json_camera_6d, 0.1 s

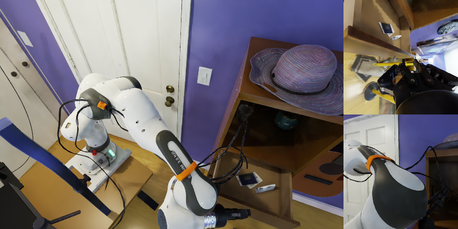R 274 373 689, 89 15 44, 46 -40 -79, 36. Camera 404, 0 -65 -76
{"arm": {"position": [0.274, 0.373, 0.689], "rotation": [-0.052, -0.905, 0.423, 0.461, -0.397, -0.794], "gripper": 0.036}}

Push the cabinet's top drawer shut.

{"arm": {"position": [0.269, 0.398, 0.731], "rotation": [-0.139, -0.908, 0.395, 0.489, -0.409, -0.770], "gripper": 0.036}}
